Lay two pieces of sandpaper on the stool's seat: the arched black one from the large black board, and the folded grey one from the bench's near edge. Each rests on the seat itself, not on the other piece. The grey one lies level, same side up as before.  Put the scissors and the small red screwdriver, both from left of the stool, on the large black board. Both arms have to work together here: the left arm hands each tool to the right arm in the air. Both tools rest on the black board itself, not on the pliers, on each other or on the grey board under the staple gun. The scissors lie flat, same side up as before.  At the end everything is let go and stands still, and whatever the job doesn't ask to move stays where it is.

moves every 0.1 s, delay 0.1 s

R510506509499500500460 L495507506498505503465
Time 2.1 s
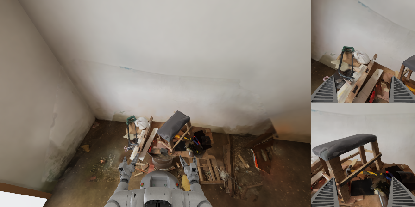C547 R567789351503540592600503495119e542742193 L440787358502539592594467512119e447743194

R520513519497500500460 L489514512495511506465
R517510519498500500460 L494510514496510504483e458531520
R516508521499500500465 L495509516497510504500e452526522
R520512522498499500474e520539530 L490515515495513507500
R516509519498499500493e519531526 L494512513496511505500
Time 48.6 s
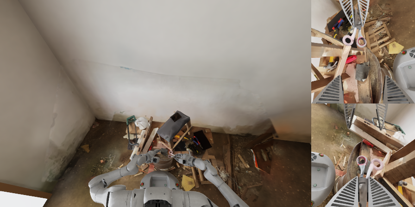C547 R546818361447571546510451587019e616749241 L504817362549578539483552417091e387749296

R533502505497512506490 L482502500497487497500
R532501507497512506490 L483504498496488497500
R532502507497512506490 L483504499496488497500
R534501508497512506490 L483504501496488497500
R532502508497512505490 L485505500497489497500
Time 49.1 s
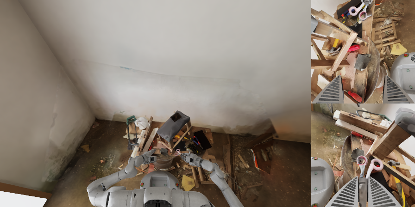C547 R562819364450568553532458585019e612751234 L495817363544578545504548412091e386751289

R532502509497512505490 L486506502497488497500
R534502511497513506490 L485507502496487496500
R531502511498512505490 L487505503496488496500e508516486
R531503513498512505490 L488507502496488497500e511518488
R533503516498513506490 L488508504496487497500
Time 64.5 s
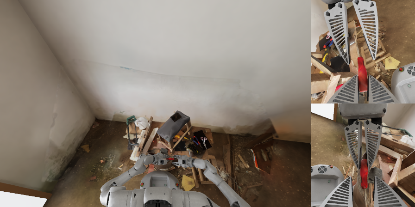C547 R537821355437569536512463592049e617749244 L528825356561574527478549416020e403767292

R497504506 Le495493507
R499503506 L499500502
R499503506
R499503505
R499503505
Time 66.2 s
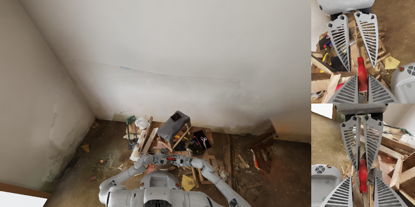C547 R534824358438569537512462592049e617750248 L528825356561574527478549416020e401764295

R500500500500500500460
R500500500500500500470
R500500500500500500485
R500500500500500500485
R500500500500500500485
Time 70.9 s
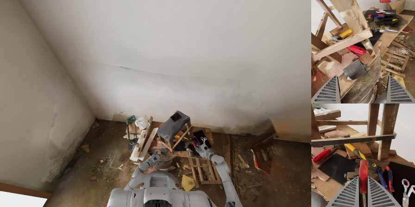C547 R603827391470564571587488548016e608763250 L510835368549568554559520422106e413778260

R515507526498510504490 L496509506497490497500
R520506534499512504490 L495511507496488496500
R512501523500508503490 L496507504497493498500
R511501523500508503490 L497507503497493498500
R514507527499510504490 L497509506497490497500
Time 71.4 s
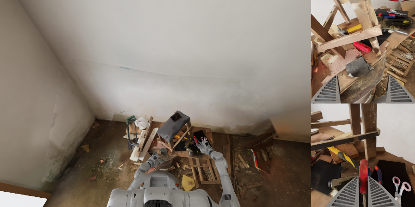C547 R611830401478565573594493534016e605766260 L509838371545568558570514430106e420781256

R517507532499512504490 L497510507497488496500
R517507534499512504490 L498510506496489496500
R515508534499512505490 L498510505496489496500
R516508535499512505490 L498510506496488496500
R509504523500507503490 L499507503497492497500
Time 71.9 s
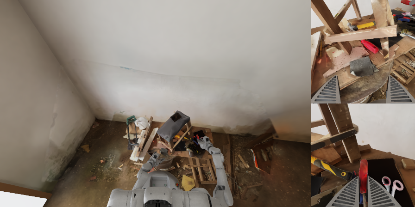C547 R620836415489566574599499515016e600770275 L508842375538569562582505443106e430783253

R508505523499508503490 L501511508498495498500
R512513526498511504490 L501517515498495499500
R511512529499511504490 L504515519499495499500
R508511525500506502490 L507510519500497499500
R504510520 L508508517
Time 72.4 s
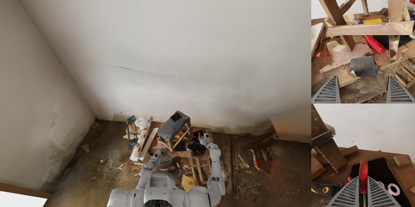C547 R627842426498568573600505499016e594770290 L510849379535570562587500450106e438784255

R503507517 L506506516
R502505514 L505505513
R501504512 L504503511
R500503510 L503502509
R499502508 L502502508
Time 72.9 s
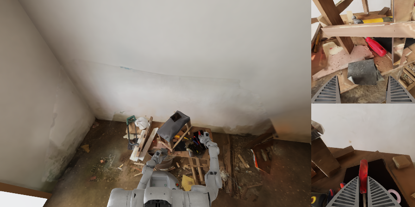C547 R629847432499568573600505498016e591768299 L514852385535570562587500451106e442785260

R498501507 L502502507
R498502507 L501501507
R498502507 L501501507
R498502507 L502501507
R498501505 L501501506
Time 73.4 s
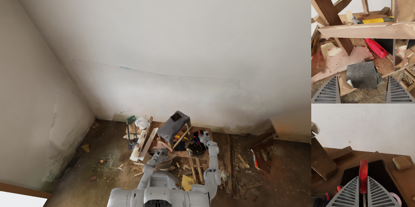C547 R630849434499568573600505498016e590766303 L515854387535570562587500451106e443785262

R497500504 L500500504
R497499502 L499499503
R496499502 L499499503
R496499501 L499499502
R497500501
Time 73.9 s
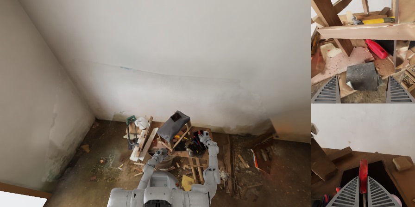C547 R630849435498568574600505498016e589765304 L516854387535570562587500451106e443785263

R498501501
hold
hold
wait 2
R499502500500499500490 L500501502
R499504500 L500503504
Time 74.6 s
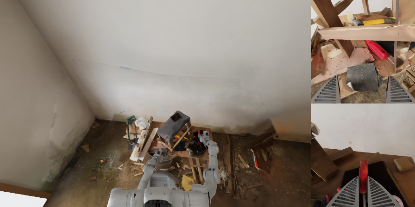C547 R630849435498568574600505498016e589765305 L516854388535570563587500451106e443785263

R500505500500498500490 L501503505
R500504501 L501501505
R502503501 L501501505
R501503501501499500490 L501502506
R500505501 L501503506
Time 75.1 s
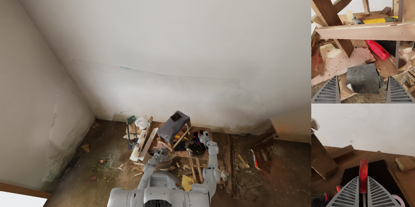C547 R630851435496567574600505501016e588764307 L516855389535570562587500451106e444785265

R500504501 L501502505
R500503502 L501501505
R500504501 L501502505
R500504501 L501502505500499501500
R500504501e497494510 L501502504
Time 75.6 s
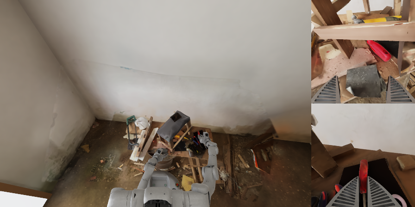C547 R630853435496567574600505501016e587763309 L517856391535570562587500451106e444785266

R500503501e497493510 L502502504e497500506
R499502502 L502503504e495500507
R499502502 L501504504
R500501502 L502503503
Re500494507 L503502504
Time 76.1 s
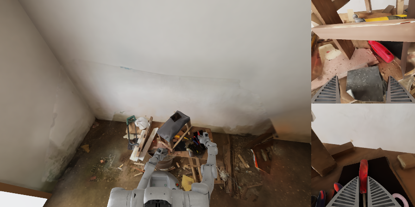C547 R630856436496567574600505501016e585761313 L517858393533570563588501452106e444785269

Re501495505 L503502504
L503502504
L503502504
L502501503
L501501502
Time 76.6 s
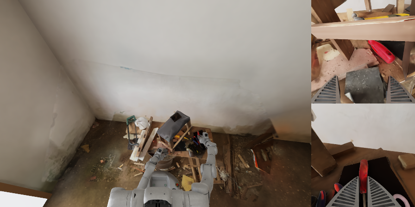C547 R629856436495567574600505502016e585760314 L518860395534570563588501452106e445785271

L500502501
L500502501
L500502501
L500502501e494500502
L500500500
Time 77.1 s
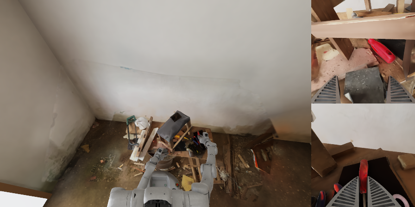C547 R630856436496567574600505502016e585760314 L519860395534570563588501452106e445785271

L500500500
hold
hold
R500500500500500500514 L500500500500500500495
R500500500500500500514 L500500500500500500495
R500500500500500500513 L501500499500500500492
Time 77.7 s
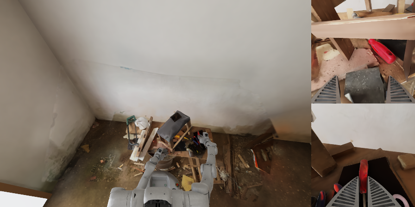C547 R630856436496567574600505501021e585760314 L519860395534570563588501452104e444785272

L501500499500500500492
L500500499500500500492
L500500499500500500492
L500500499500500500492
L500500499500500500492
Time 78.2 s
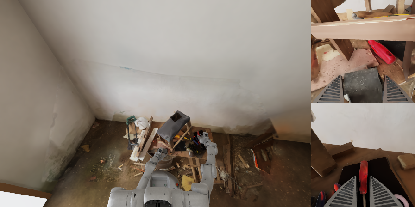C547 R630856436496567574600505501028e585760314 L519860395534570563588501452088e444785272

L499501499500500500492
L499501500500500500492
L500500500500500500492
L500500500500500500495
L500500500500500500495
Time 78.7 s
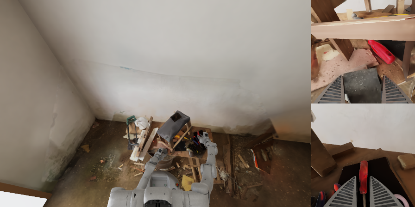C547 R630856436496567574600505501028e585760314 L519860395534570563588501452084e444785272

L500500500500500500506
hold
hold
hold
R500489494 L497495497
R500487493 L497495497
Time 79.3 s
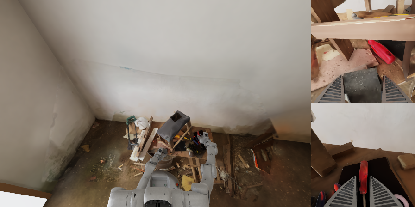C547 R629854437495567574600505502028e585761313 L519860395534570563588501452082e444785271

R502486482 L496493494499500500492
R502489486 L498494495499500500495
R501487480 L492491490500500500492
R500500500500500500500 L500500500500500500492
R500500500 L500500500500500500492
